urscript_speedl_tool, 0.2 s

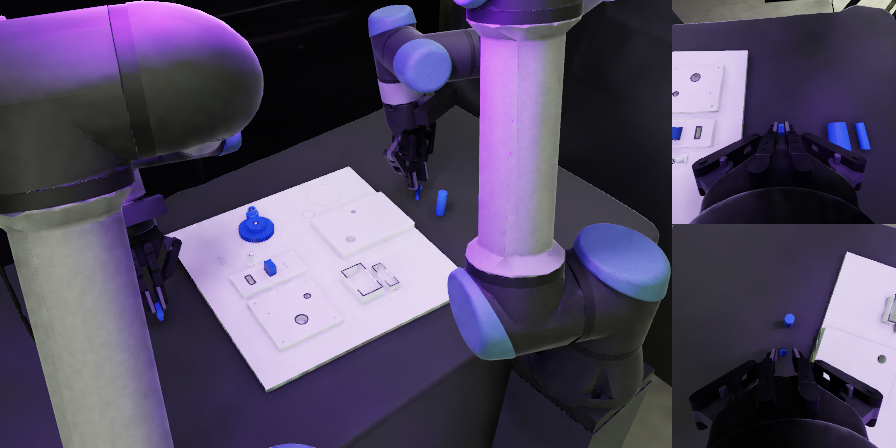R 145 782 1044, 20 97 -15, -62 0 -78, 25. L -273 784 741, 25 88 -42, -86 0 -51, 9. Camera 835, 0 65 76, 100 0 0

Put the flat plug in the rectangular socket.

speedl(in_tool([0.000, 0.000, 0.000, 0.00, 0.00, 0.00]), a=5) # right
rq_move(179) # right
speedl(in_tool([0.001, 0.000, -0.001, 0.00, 0.00, 0.00]), a=5) # left
rq_move(254) # left
